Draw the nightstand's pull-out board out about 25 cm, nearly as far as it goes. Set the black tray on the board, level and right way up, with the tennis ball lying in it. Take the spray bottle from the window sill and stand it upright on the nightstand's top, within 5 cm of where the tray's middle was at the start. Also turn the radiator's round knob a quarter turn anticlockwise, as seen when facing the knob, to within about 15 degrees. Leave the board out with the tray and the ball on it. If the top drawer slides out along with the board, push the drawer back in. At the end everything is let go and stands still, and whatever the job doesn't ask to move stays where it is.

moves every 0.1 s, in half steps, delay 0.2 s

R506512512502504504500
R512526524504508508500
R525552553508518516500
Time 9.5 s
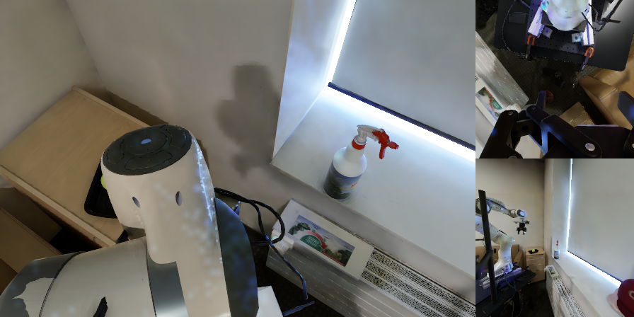C559 R488647266507597478406500467089e517585168

R538576576511528523500
R550600597513536530500
R556614609514540535500
R557620614514540538500
R557620617516540539500
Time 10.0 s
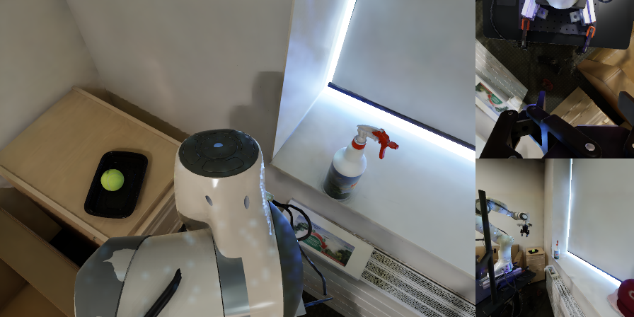C559 R494658277495599486403492479089e517584170

R557620617517542538500
R558620620515542536500
R559618618515540536500
R562618618515540534500
R559610611513536530500
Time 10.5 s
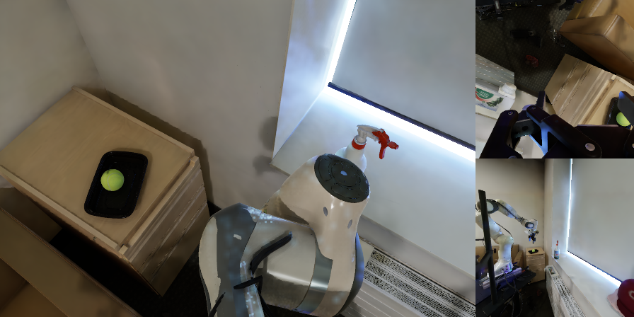C559 R504680299469595502405469502089e517578184

R553602604511532526500
R542580591509524519500
R538562583508520513500
R530544570506514509500
R526532559507512508500
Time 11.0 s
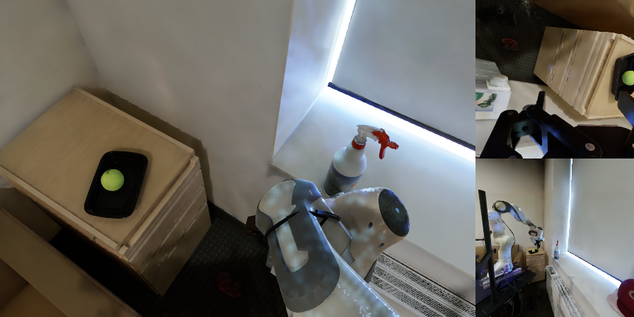C559 R513699315452586519416449519089e518574209

R518518543505508504500
R512506531
R506498522
R502494517
R502494517
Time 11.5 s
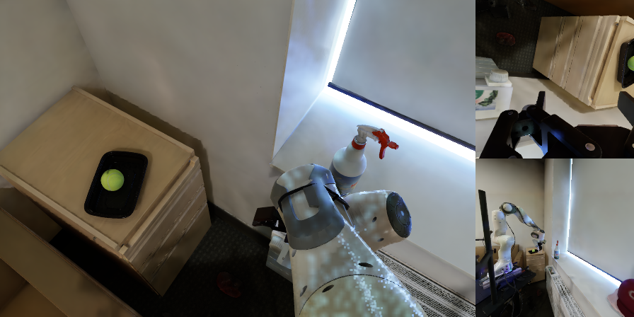C559 R516705321451584523419446524089e515574221

R502494514
R503496512
R503498510
R502502504
hold
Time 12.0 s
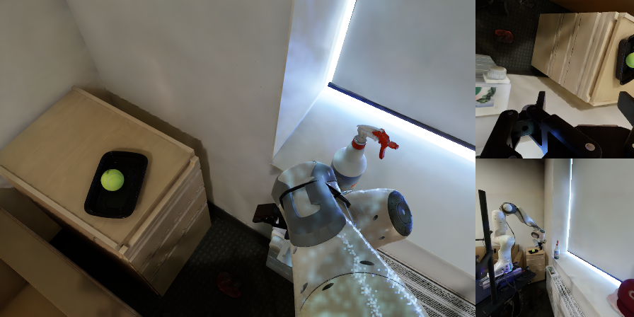C559 R516704323450583525420445523089e515574222

R500504500
hold
hold
hold
hold
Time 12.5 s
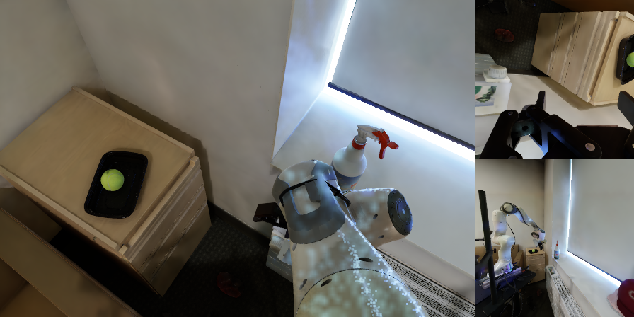C559 R517704323451583525419445523089e515574223

hold
R504516501500502503500
R509536502502504504500
R522578501505508506500
R533614502504512508500
R545652503504514511500
R554676505503516512500
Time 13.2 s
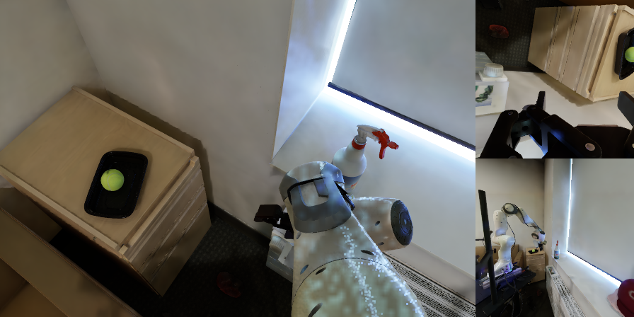C559 R517708325449580530423441524089e514576228

R561690508503518512500
R563696509503518512500
R557696510504518515500
R550692513505518516500
R549688514506520519500
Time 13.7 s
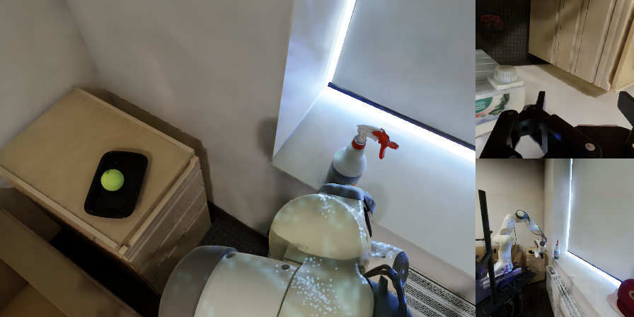C559 R526737326447574542431434529089e510590258

R548684513507520520500
R542678517507520520500
R540674520510520520500
R521660535509516519500
R505646551508514516500
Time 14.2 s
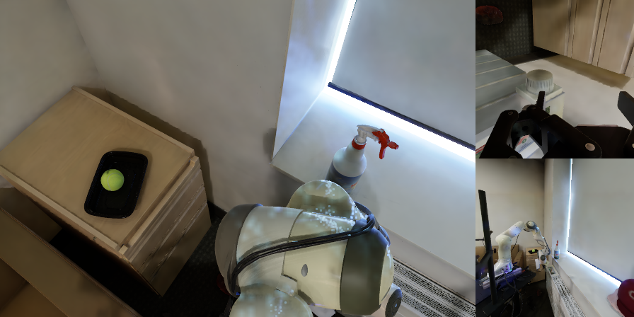C559 R536771328447567552441427533089e519619282

R480614567503508512500
R463588577501506508500
R459558572500504507500
R463542560496504505500
R473530543495504504500
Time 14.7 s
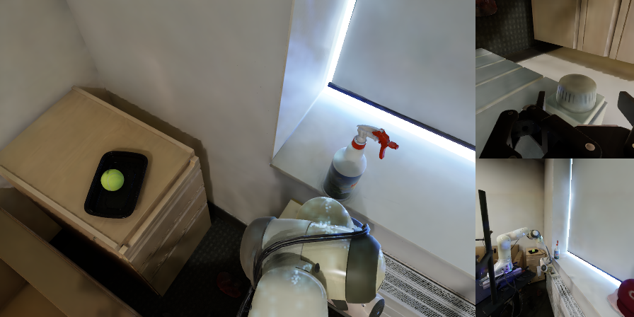C559 R535796337446560559447421532089e527645288

R480524527495504504500
R488516513495506504500
R494510505492506504500
R497504500492506504500
R498500499492506504500
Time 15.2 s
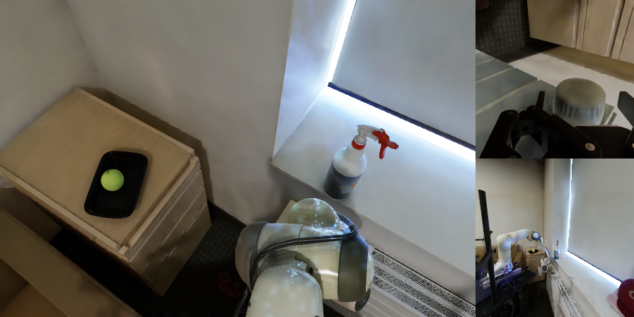C559 R531801344445559559447421531089e525651289

R497498498495504504500
R497500498495504504500
R497498498495504504500
R497498498
R498496499
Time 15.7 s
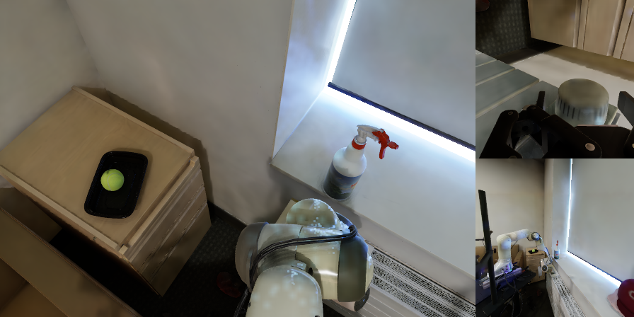C559 R531802344446560559448421533089e525651289

R500494500
R500492500
R503492500
R503492500
R502492501
R500494500
R498494499
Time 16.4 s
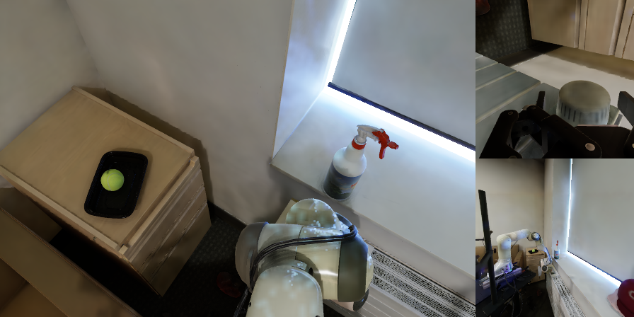C559 R531802344446560559449421535089e525651289

R497496498
R498498496
R498500496
R498500496
R498500496
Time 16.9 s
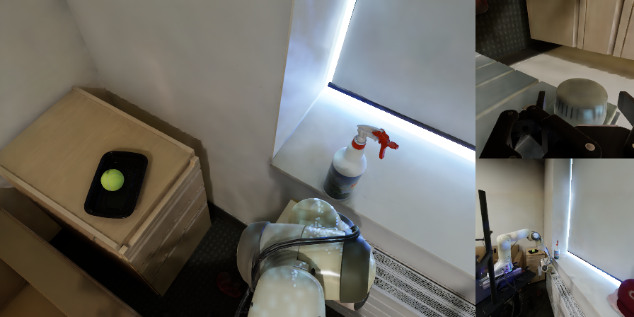C559 R531801344446560559450421534089e526651289

R498500496
R498500496
R498500496
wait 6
R502498501501500498460
R502500501501500498460
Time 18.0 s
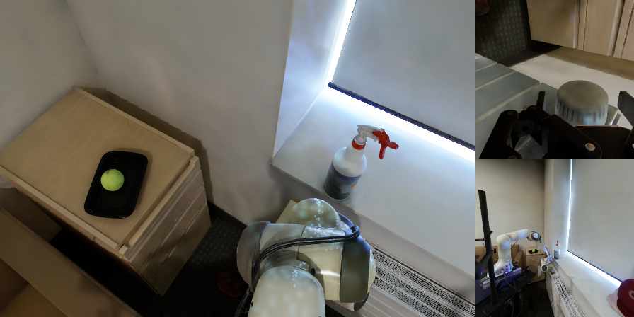C559 R530802344446560559450421535089e526651289

R502500501501500498460
R504502501500500500460
R500500503500500500460
R500500503500500500460
R502502501496500492460
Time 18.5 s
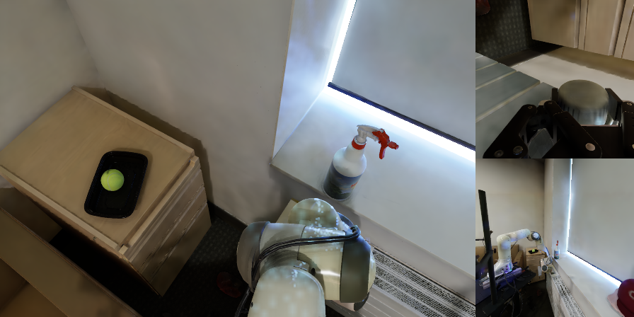C559 R531802344446560559449421535061e526651289

R503502502491500486490
R504504501479500467490
R506506499469500452490
R508508499461500439490
R510508497457500433490
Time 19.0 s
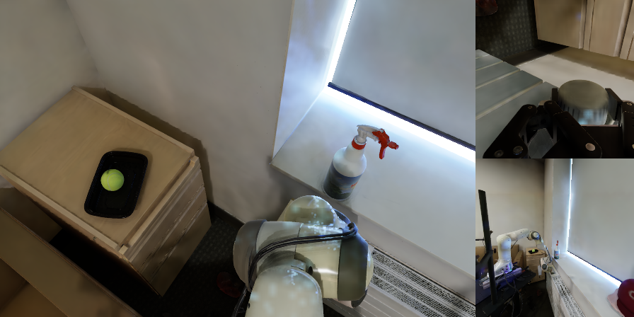C559 R531802344450567555444427538061e522648289

R510506497457500433490
R510506497459500435490
R512506497459500435490
R512504497458500436490
R512504494464500444490
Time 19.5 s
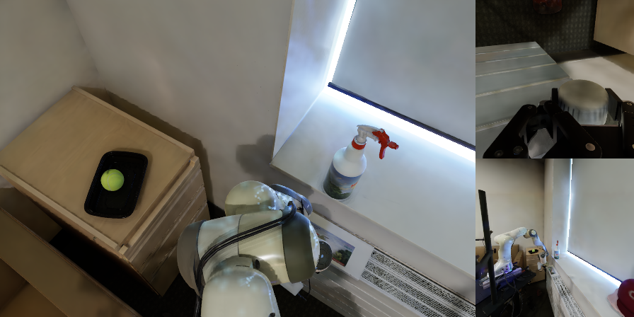C559 R532803343484593533421468553061e501643290

R510504497473502453490
R510504497476500455490
R510502497480500463490
R511502498475500454490
R512502497469500445490
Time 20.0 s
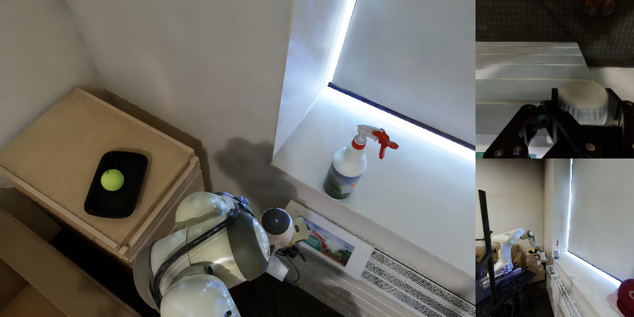C559 R533803342514598511417506555061e483650287

R514500495464500438490e354628409
R514500495463500433490
R514500495468498439490
R512500497471498446490e460594450
R512500497478500459490e486562475
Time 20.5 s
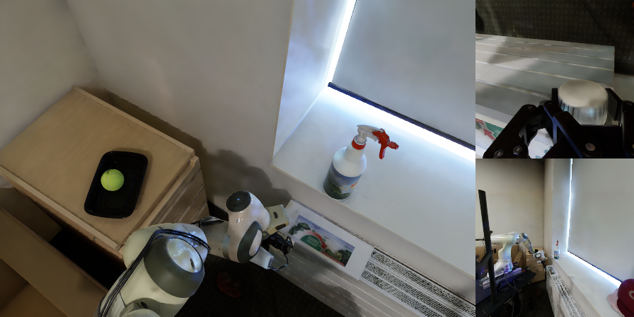C559 R534802341542590492423540550061e462663277

R510500497483500470490
R510502497489502482490
R508502499491502486490
R508502499494502488490
R508502499496500489490
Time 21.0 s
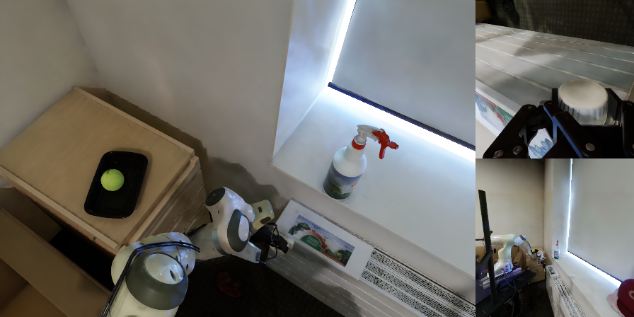C559 R535802341558580484432558545061e458672272

R508502499496500489490
R508502499496500489490e502518497
R508502499497500490490e502516497
R508502499499500492490
R508502499
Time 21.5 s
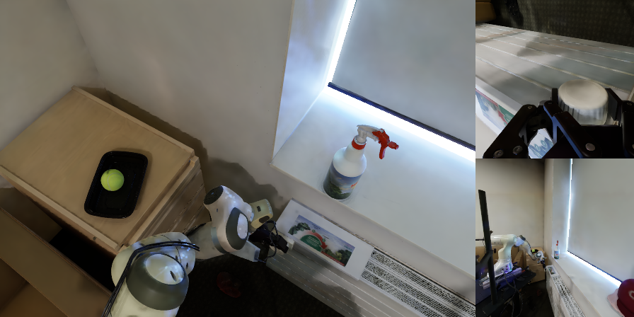C559 R535802341560578482433561543061e458673272

R508502499
R508502499
R507502500
R508502499
R508502499
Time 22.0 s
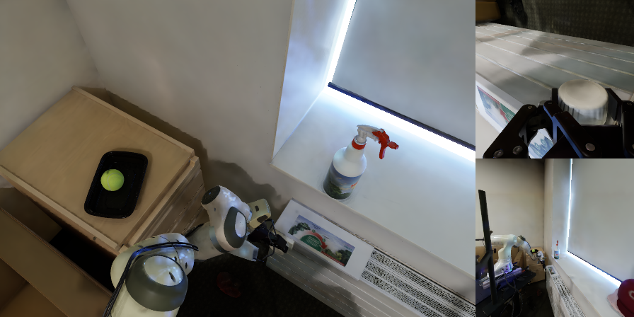C559 R535802341561577481435563543061e458674272

R507502500
R507502500501500498517
R508502499501500498517
R508502499501500498517
R507502500503500500514e515480516
R486488509e510462517
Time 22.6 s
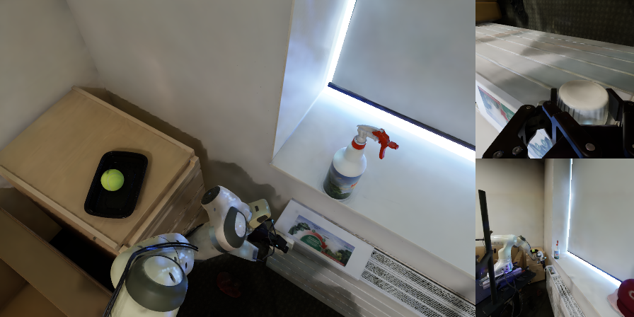C559 R535802340562576481436563543069e458674272

R464474515505498506500
R431442516502500511500
R402414515501500516500
R366394500496490522500e455350487
R339382482490480527500e446324472
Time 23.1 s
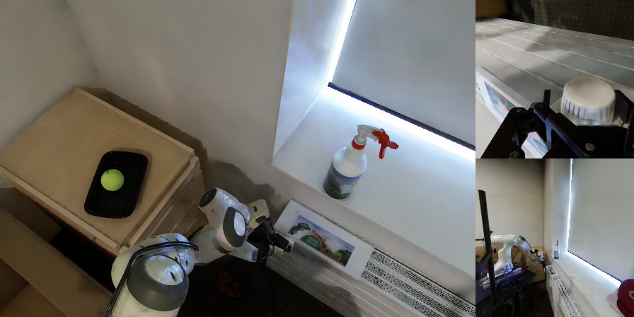C559 R535800342566573483438566542077e457672272

R321386459483468537500
R313394443477460545500
R313402436476452549500
R318404437476450549500
R321406439477446551500
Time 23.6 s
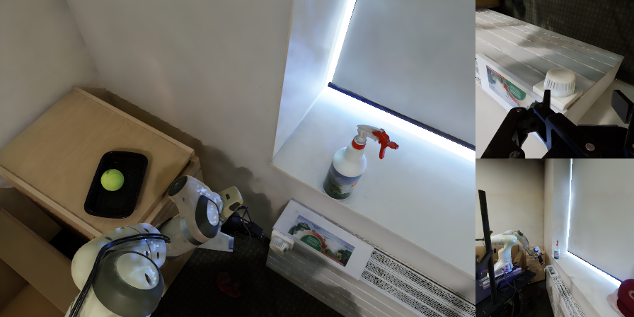C559 R510783343559580487425560527077e450651267

R320406444480444550500
R318410447482438551500
R315412450485434551500
R313420451487426550500
R313424453489422552500e567372473
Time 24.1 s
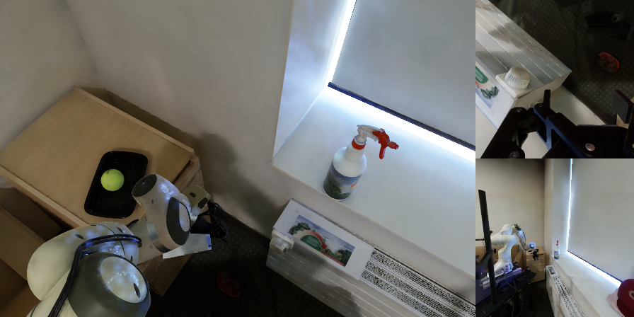C559 R480770335541591491409541493077e449626259

R316434456495416551500e571390481
R321440462499412552500
R335446470505414551500
R346448476506416549500
R362458485508426543500
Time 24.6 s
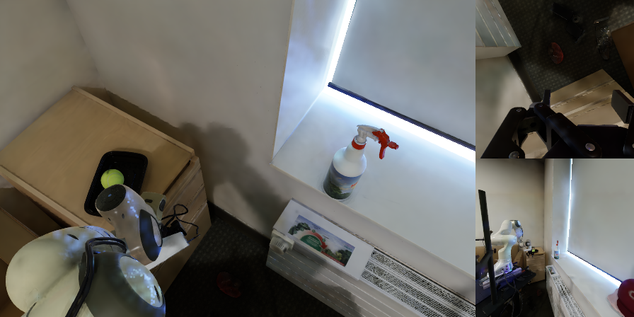C559 R448764327518598499417515447077e455611255

R373464493507434538500
R396482510507454528500
R412498522506470522500
R428506534506484515500
R437516541508490513500
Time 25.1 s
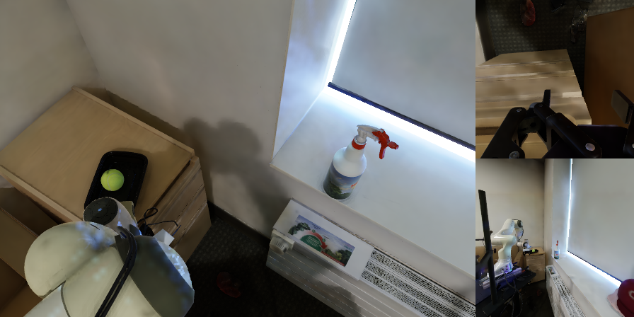C559 R428763322497600502442500418077e462608259

R445516541507492510500
R449514539507494510500
R454502535506494509500
R459490532507494510500
R461482529506494509500
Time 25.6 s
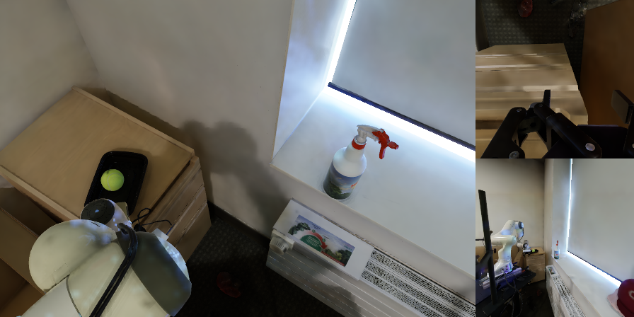C559 R423768324495600503445500416077e460613262

R464478525506494509500
R465476524506494509500
R468476523506494509500
R473480520506496509500
R483484512502498507500
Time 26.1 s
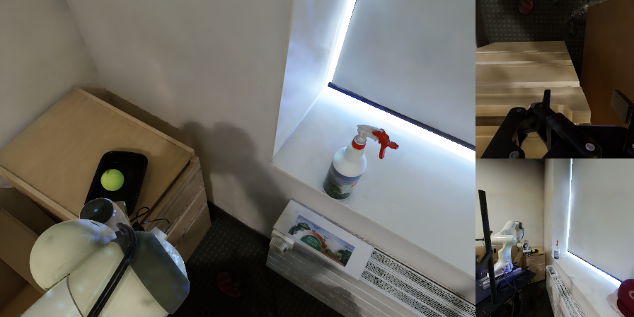C559 R420769325494600504446500416077e460614263

R494490505
R500494500
R500494497
R501494496
R499496494
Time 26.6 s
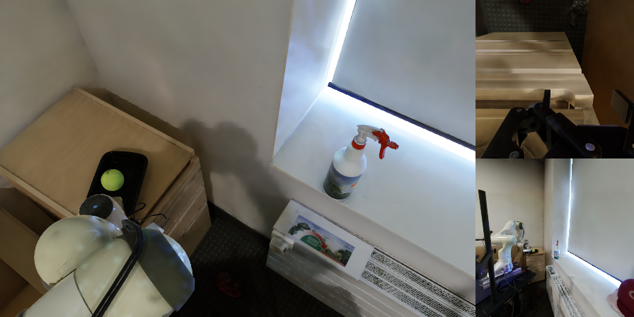C559 R418767328491599505447500415077e461614264

R501494496
R501496496
R502496497
R504498495
R504498495
R505500494
R505500494
R504498495
R504498495
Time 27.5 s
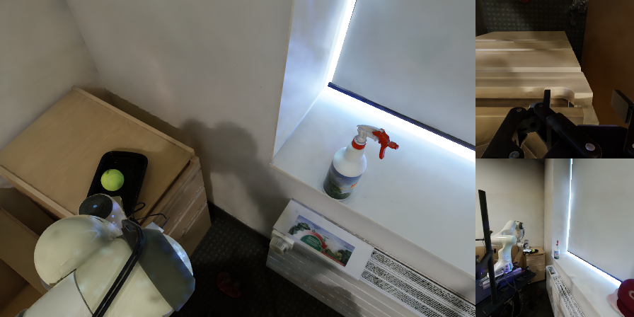C559 R417767328491599505447499415077e461614264

hold
hold
hold
hold
hold
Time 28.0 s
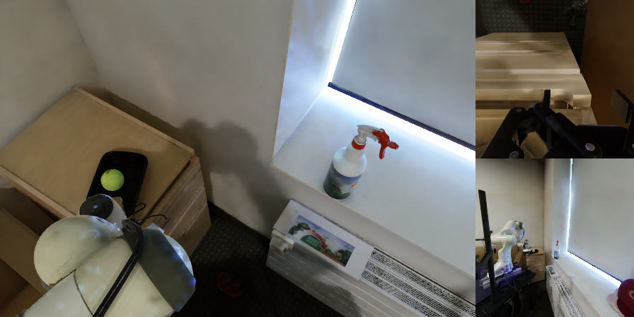C559 R418767327491599505447499415077e461614264

hold
R499502502500500500460
R500502503500500500460
R499502504500500500460
R501502506501500498460
R501502506501500498460
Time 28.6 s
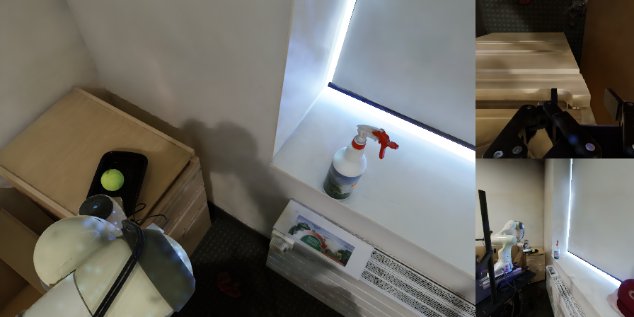C559 R418767327491599505447499415054e461613264

R501502506501500498462
R499504504500500500473
R499504504500500500473
R512504497500500500473
R525504486
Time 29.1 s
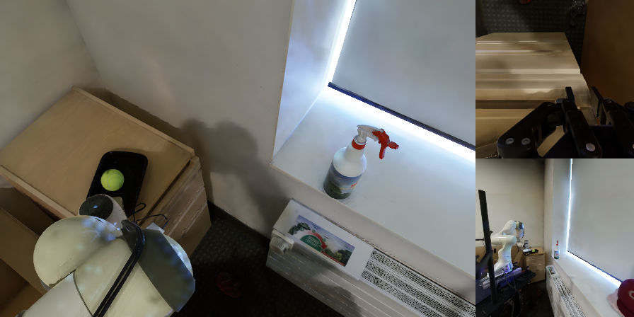C559 R418766327491599505447499415027e462613264

R553504469
R580504452
R608504435
R625504426
R634504420
R635504418
R635504418
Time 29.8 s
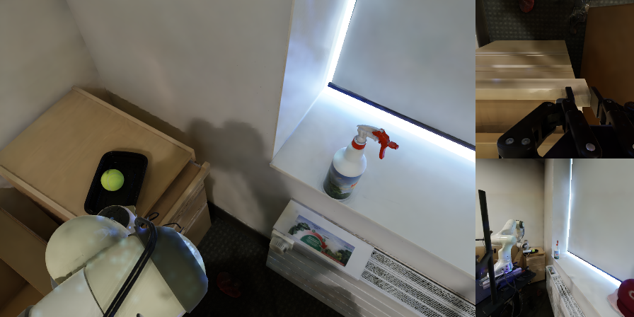C559 R429766320491599506447500415027e466609264

R632504419
R630504419
R627504423
R618504428
R607506433
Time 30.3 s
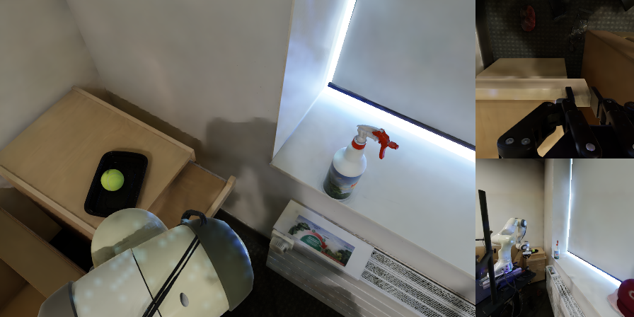C559 R451766307491599506447500415027e478603266

R589506444
R575506453
R555506466
R540506473
R525506483
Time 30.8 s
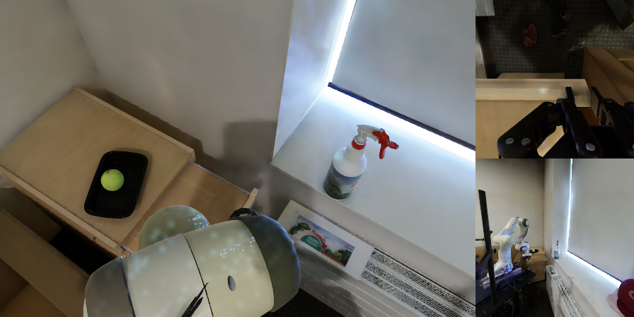C559 R468766297492600505447500415027e489600268

R512506491
R506506495
R502506497
R502506497
R502506497
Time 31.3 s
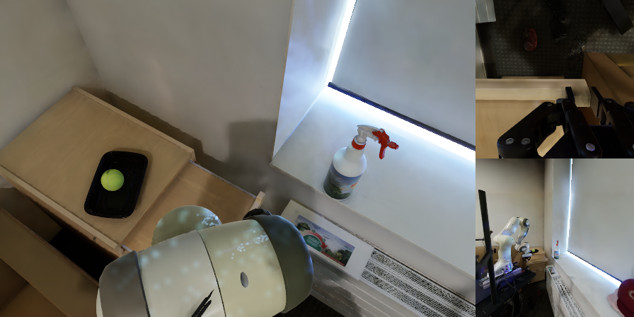C559 R472766294492600505447500415027e492600269

R501506498
R500506497
R498506499
R498506499
R498506499500500503515
R498506499500500503515
R497488500500500503515
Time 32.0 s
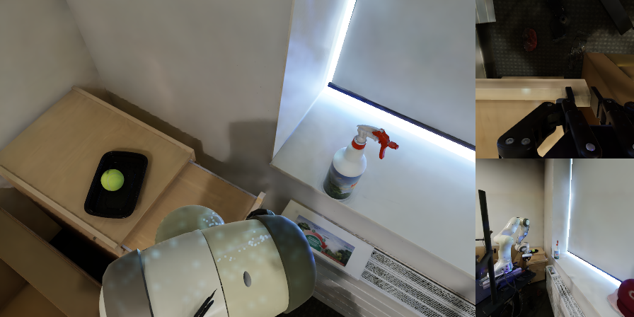C559 R473766294492600505447500415027e493600269

R496468502502502501511
R481432523500510503500
R465398544499516502500
R441392586495534504500
R421398626494548505500
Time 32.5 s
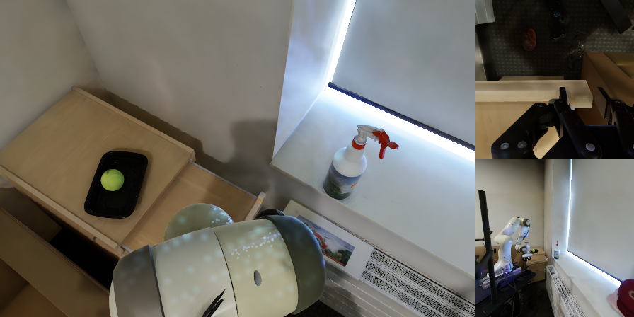C559 R473765295491599505446499416042e495599268

R402414656492558507500
R392434666491562508500
R386452667488564509500
R385462669487566510500
R384472670487566510500
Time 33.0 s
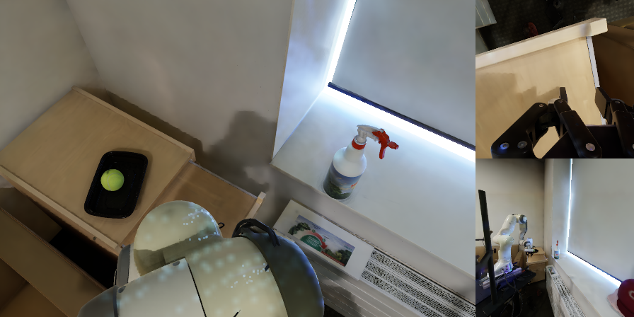C559 R463750316489599503423493436042e491592259

R381478673487566510500
R380482672487564510500
R375480671489564512500
R376480660489558512500
R379478647489552512500
